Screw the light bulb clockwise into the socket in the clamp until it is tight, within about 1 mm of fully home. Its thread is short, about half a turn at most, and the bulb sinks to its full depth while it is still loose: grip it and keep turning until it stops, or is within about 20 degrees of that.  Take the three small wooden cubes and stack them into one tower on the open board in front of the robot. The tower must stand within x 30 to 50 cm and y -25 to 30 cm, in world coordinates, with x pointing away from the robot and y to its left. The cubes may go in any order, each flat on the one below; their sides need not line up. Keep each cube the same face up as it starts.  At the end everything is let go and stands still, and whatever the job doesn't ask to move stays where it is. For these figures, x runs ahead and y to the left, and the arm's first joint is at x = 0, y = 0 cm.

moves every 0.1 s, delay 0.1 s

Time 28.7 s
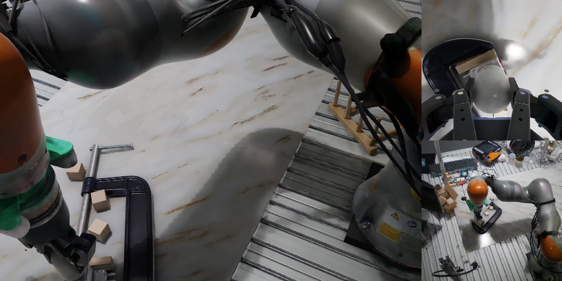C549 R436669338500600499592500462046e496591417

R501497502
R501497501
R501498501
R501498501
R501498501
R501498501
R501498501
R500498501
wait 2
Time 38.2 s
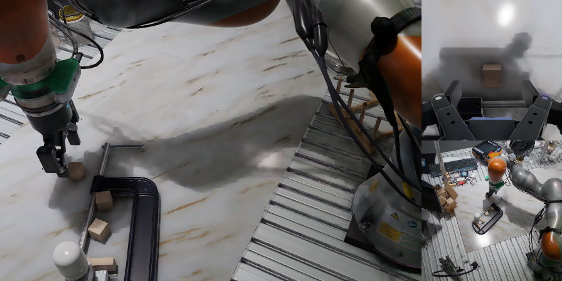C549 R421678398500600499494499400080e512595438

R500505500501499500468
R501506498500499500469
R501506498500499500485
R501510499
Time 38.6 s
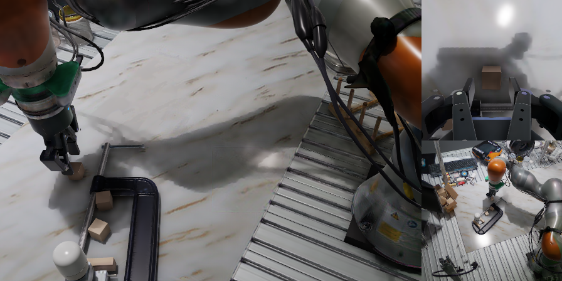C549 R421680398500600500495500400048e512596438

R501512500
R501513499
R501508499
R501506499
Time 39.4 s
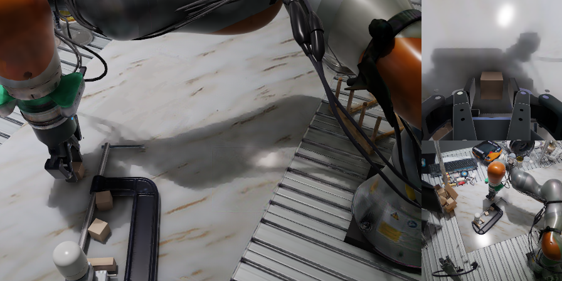C549 R421686398500600500496500400039e512599438

R500499499500500500469
R500493499500500500473
R500487499500500500473
R500483499500500500473
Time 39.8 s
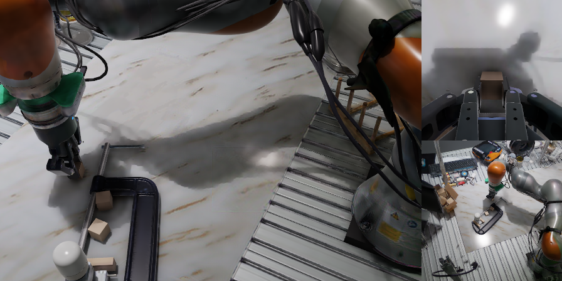C549 R421685398500600500496500400027e512598438

R499482500
R499488500
R499488500
R500487500
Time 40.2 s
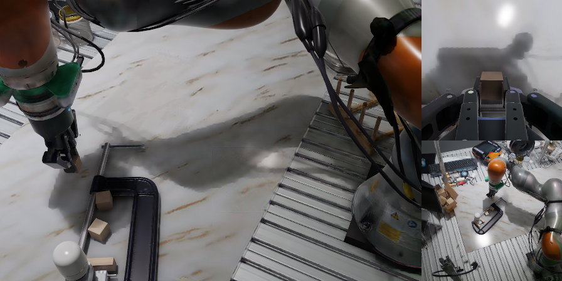C549 R421680398500600500495500400027e512596438

R499489500
R500495500
R501498500
hold
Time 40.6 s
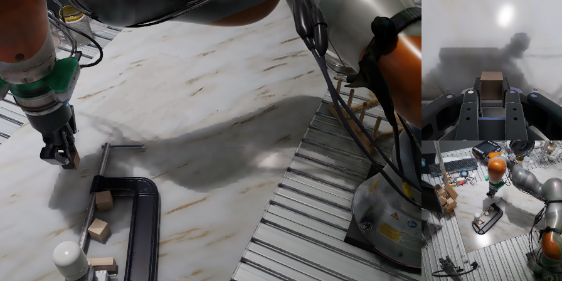C549 R421677398500600500496500400027e513594439

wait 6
R505500502e504500504
R518501509500503500490e516500515
R536501518500505500490e532501528
R554502526500507500490e548502539
R568503529500508500490e562503543
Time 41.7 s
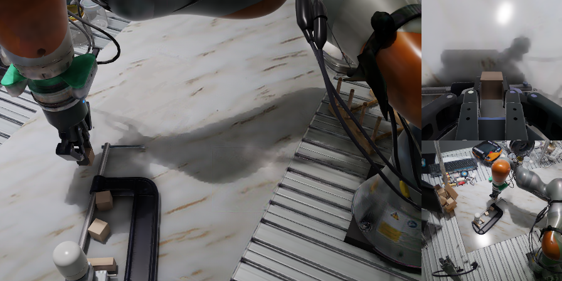C549 R431677401500600500491500400027e521594445

R577504527500508500490e570503542
R579505522500508500490e572503537
R574505516500507500490e567503529
R560504511499506500490e556503520
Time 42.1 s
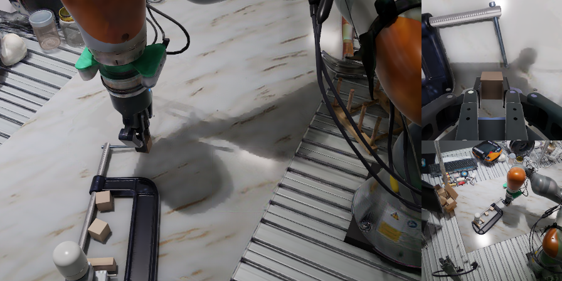C549 R460678409500600501480501402027e544595459

R537503506499504500490e537502511
R515502503e516502505
R503501500
hold
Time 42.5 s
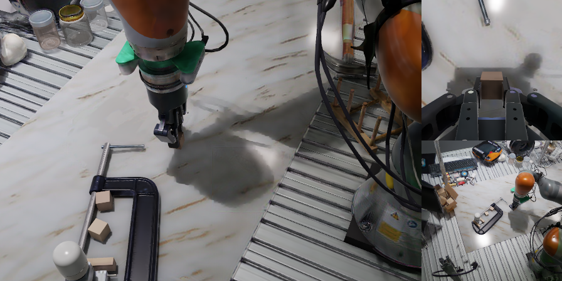C549 R474679411500600500476500403027e557595464

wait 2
R499506500
R499510500
R501512500
R501512500
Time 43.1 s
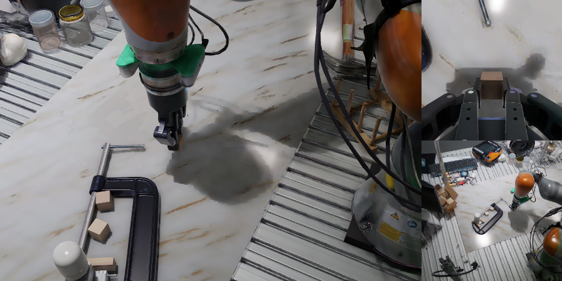C549 R473681411500600500476500403027e557597464

R500511501
R500508501
R500506500
R500506501
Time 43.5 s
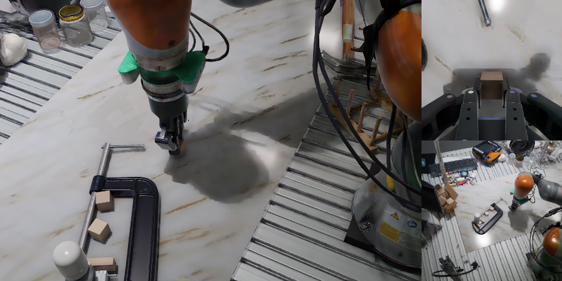C549 R473685411500600500476500403027e557598464

R500504501500500500521
R500502501500500500521
R500500501500500500521
R500500501501500500513
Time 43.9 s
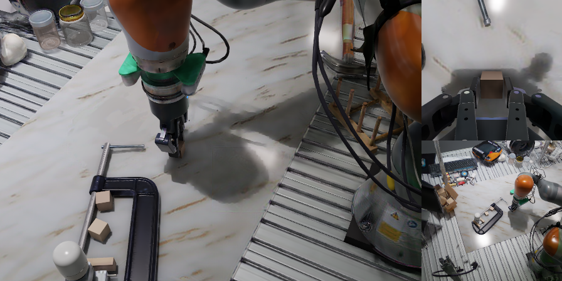C549 R473686411500600499476499403047e558599464

R500494500
R500488500
R500483500
R500483501
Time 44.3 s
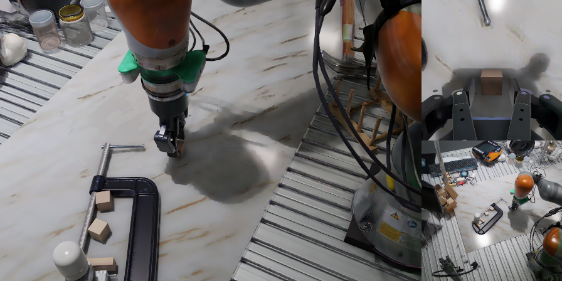C549 R473682411500600500476500403048e557598464

R499489501
R499495501
hold
hold
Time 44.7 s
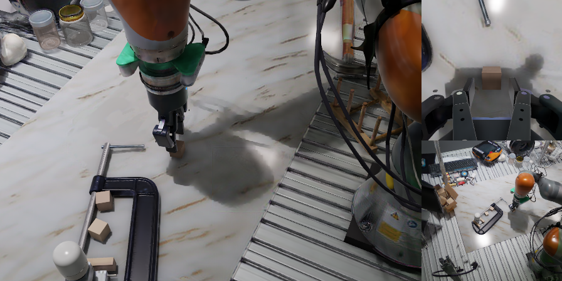C549 R473680411500600500476500403048e557596464

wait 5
R495500496e495500499
R483498485500503500500e478499494
R468496468500505500500e457498486
R455494450500505500500e439497476
